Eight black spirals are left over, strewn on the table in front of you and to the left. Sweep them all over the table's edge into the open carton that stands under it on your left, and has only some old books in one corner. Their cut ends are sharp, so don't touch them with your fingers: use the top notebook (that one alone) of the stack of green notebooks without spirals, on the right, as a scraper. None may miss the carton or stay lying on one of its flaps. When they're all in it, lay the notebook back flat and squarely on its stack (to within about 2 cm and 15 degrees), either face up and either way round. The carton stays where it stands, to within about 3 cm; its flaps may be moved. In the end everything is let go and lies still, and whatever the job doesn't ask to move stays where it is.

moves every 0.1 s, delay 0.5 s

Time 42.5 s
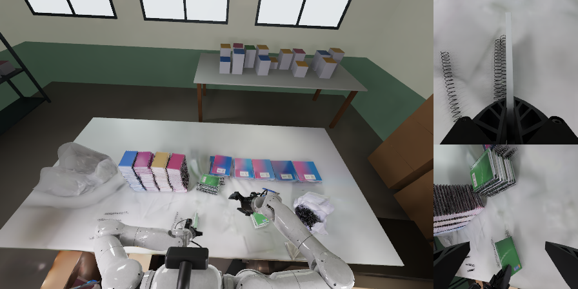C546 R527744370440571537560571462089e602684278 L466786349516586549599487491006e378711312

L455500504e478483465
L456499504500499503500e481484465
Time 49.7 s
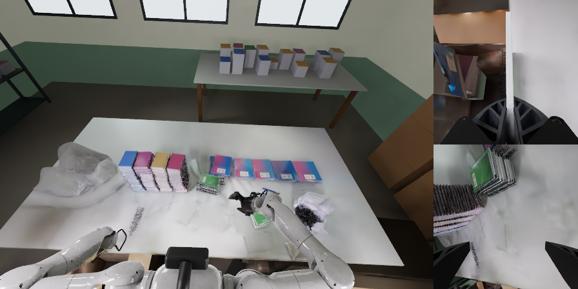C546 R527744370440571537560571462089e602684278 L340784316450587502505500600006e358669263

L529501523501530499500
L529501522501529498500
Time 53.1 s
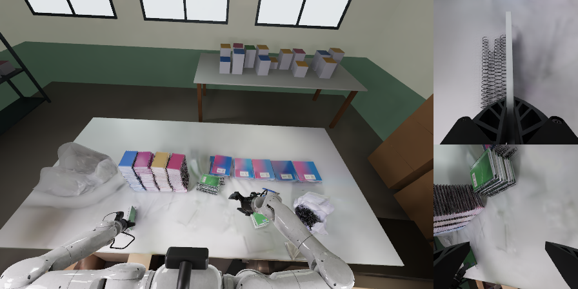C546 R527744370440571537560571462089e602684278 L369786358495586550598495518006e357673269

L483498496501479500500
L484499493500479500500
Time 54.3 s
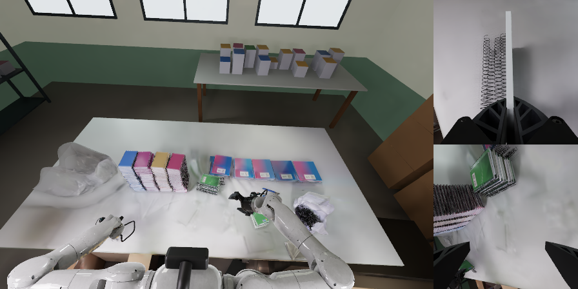C546 R527744370440571537560571462089e602684278 L346787346455587522542499591006e357680272

L494498469499492500500
L497499468499496500500
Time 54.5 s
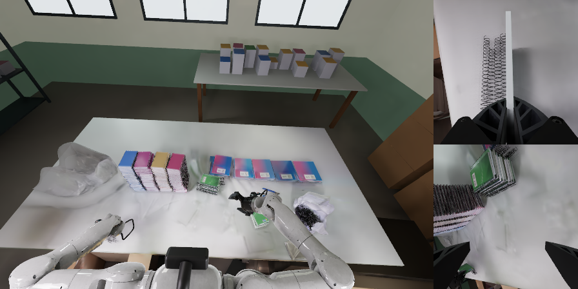C546 R527744370440571537560571462089e602684278 L344786342452587514527500596006e357681272

L496499467
L497499467499498500500e504473496
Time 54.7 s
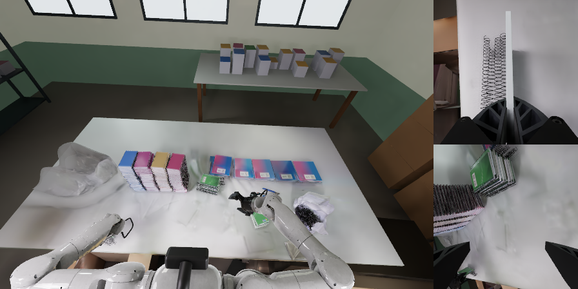C546 R527744370440571537560571462089e602684278 L342786339451587508514499599006e357681272

L497498467e505474496
L497497468
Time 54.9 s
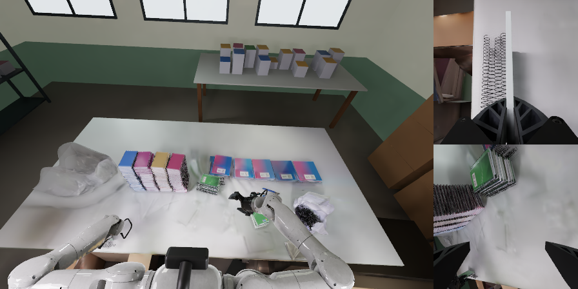C546 R527744370440571537560571462089e602684278 L341786331450587504507499600006e357677270

L501489484
L504480501499502501500
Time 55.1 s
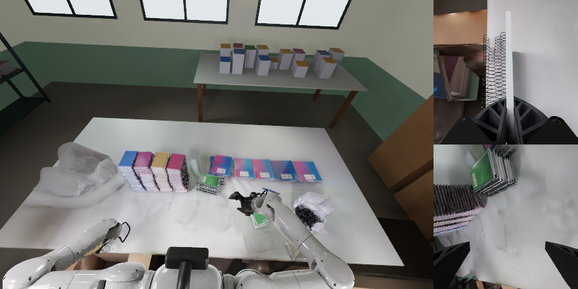C546 R527744370440571537560571462089e602684278 L341786327450587504506499600006e357674269

L507475515501505500500
L508475518501506500500
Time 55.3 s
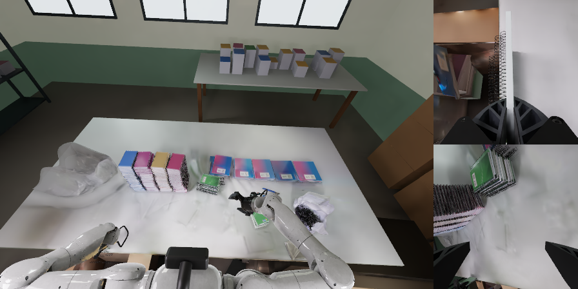C546 R527744370440571537560571462089e602684278 L340786321450587503505499600006e358669268

L504483513501503500500
L502493506e500502495
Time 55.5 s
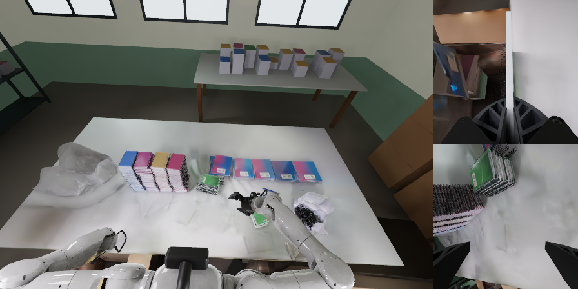C546 R527744370440571537560571462089e602684278 L341784316450587502505501600006e359665267

L501498501e499503496
L502500502
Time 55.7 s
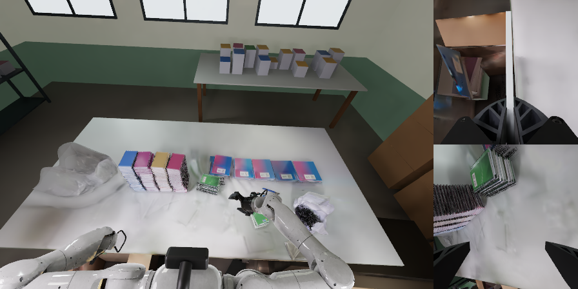C546 R527744370440571537560571462089e602684278 L342779319450587504509501600006e360662266

L502500501
hold
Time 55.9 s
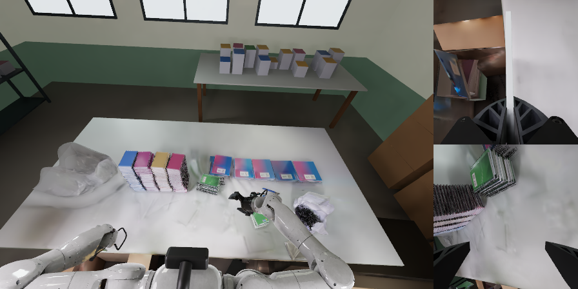C546 R527744370440571537560571462089e602684278 L343776321450586505510500599006e360662265

hold
hold
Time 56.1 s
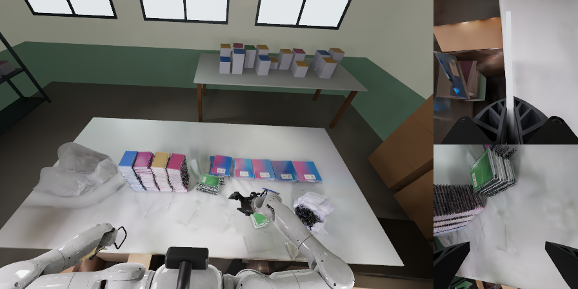C546 R527744370440571537560571462089e602684278 L342776321450586505510500599006e360662264

hold
L512497506501504498490
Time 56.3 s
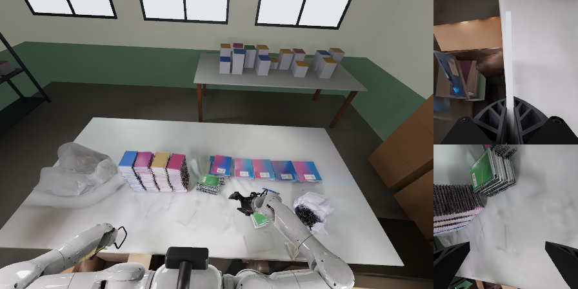C546 R527744370440571537560571462089e602684278 L343776321450587505510500599006e360662264

L523495513502509496494
L539491523504515494495
L550488529505519492495
L557487532505521491495
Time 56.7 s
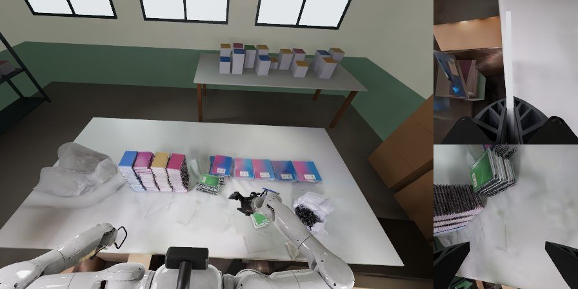C546 R527744370440571537560571462089e602684278 L343776321450587505510500599006e360662264

L556486532505521491495
L559487532505522490495
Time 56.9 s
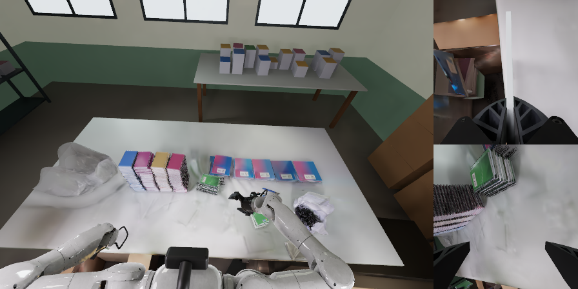C546 R527744370440571537560571462089e602684278 L348776323454588509516499599006e360661264

L560487531506522490495
L561488529506523490495
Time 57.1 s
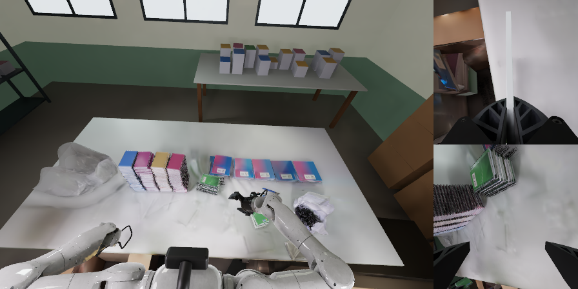C546 R527744370440571537560571462089e602684278 L358774329461590518530494595006e360661263

L562489526506523490495
L563489524506523490495
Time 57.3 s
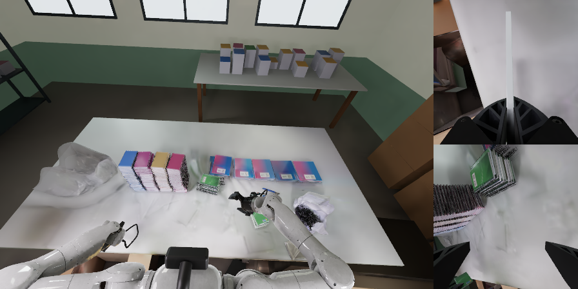C546 R527744370440571537560571462089e602684278 L373770337473592527547488588006e360661263

L565490522506524489495
R492499498 L566490520506524488495
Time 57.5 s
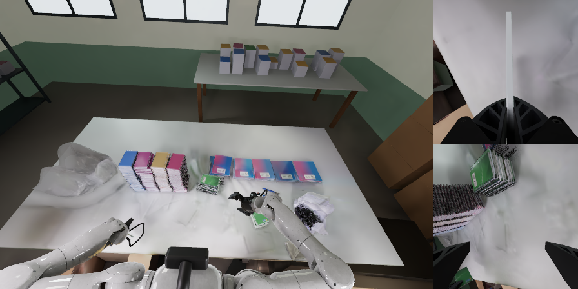C546 R527744370440571537560571462089e602684278 L385768343485593535559481578006e359663264

R484498496 L564491519505524489495
R470496492 L565491518506524489495
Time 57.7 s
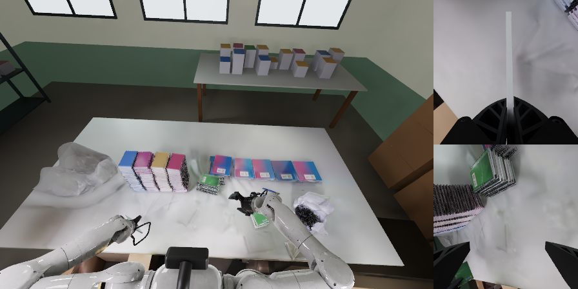C546 R527744370440571537560571462089e602684278 L394766347494592539568475569006e359666265

R462495489 L567490517506524488495
R454495487 L568491514505524488495
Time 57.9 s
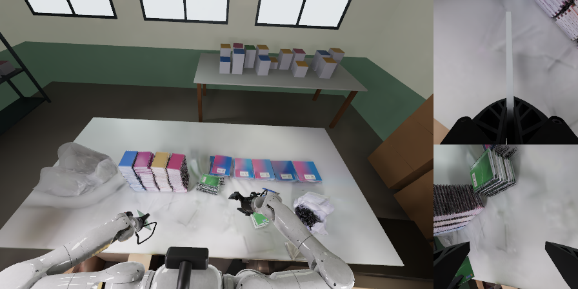C546 R527744370440571538560571462089e602684278 L411764352512590542578465551006e357671268

R452495486 L568491515506524487495
R457501490 L568491514506525487495
